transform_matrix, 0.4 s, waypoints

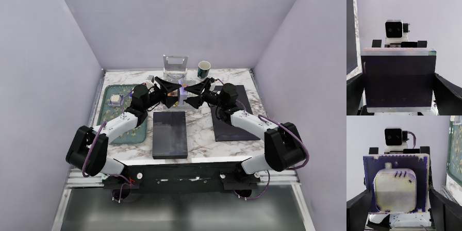R 335 -27 271, 50 87 -2, -2 -1 -100, 76. L 345 19 275, 60 -80 -3, 4 -1 100, 87. Camera -111 45 851, 49 -1 -87, -1 -100 0
right matrix: 0.866 -0.019 0.500 0.335 -0.501 -0.008 0.866 -0.027 -0.012 -1.000 -0.017 0.271; gripper: 0.076
left matrix: 0.796 0.038 0.604 0.345 0.604 -0.008 -0.797 0.019 -0.025 0.999 -0.030 0.275; gripper: 0.087

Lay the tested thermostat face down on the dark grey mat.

right matrix: 0.865 -0.021 0.501 0.336 -0.501 0.008 0.865 -0.026 -0.022 -1.000 -0.004 0.277
left matrix: 0.796 0.040 0.604 0.345 0.605 -0.012 -0.796 0.019 -0.025 0.999 -0.034 0.275; gripper: 0.068
